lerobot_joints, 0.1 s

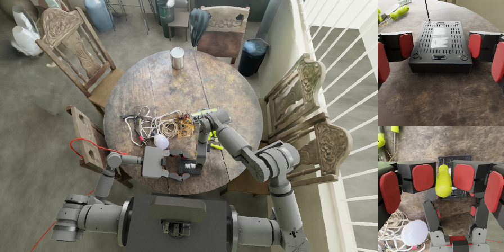R joints 33 112 111 55 -7 65 123, 364 -75 124, -1 0 -100, -100 1 1, 2. L joints -82 -91 107 -116 -56 81 66, 321 -8 25, 6 -91 -42, -100 -4 -6, 74. Camera 28 -24 1317, 40 2 -91, 8 -100 1
{"right_j1.pos": 33.2, "right_j2.pos": 112.4, "right_j3.pos": 110.9, "right_j4.pos": 55.5, "right_j5.pos": -6.7, "right_j6.pos": 65.4, "right_j7.pos": 122.7, "right_grip.pos": 2, "left_j1.pos": -82.1, "left_j2.pos": -91.3, "left_j3.pos": 107.1, "left_j4.pos": -115.5, "left_j5.pos": -56.2, "left_j6.pos": 80.8, "left_j7.pos": 65.6, "left_grip.pos": 70}

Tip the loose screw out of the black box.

{"right_j1.pos": 32.5, "right_j2.pos": 111.4, "right_j3.pos": 113.1, "right_j4.pos": 56.1, "right_j5.pos": -9.7, "right_j6.pos": 64.5, "right_j7.pos": 124.5, "right_grip.pos": 0, "left_j1.pos": -81.9, "left_j2.pos": -91.2, "left_j3.pos": 107.0, "left_j4.pos": -115.5, "left_j5.pos": -56.2, "left_j6.pos": 80.6, "left_j7.pos": 66.2, "left_grip.pos": 59}
